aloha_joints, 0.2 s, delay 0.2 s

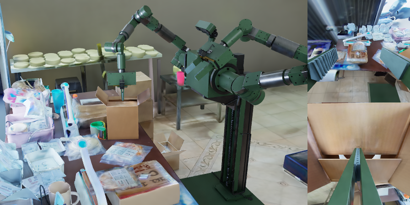R joints 37 92 -42 -73 142 69 -23, 472 -123 220, 0 3 -100, 96 -29 -1, 0. L joints -126 27 69 -136 -110 74 -53, 342 478 505, 79 0 -62, 2 -100 2, 86. Camera 946 1676 868, -32 -88 -34, -94 34 0
[-2.192, 0.464, 1.196, -2.365, -1.926, 1.300, -0.925, 1.00, 0.639, 1.603, -0.728, -1.266, 2.481, 1.201, -0.401, 0.00]

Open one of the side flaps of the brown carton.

[-2.192, 0.464, 1.196, -2.365, -1.926, 1.300, -0.925, 1.00, 0.586, 1.804, -0.772, -1.006, 2.491, 1.493, -0.417, 0.00]
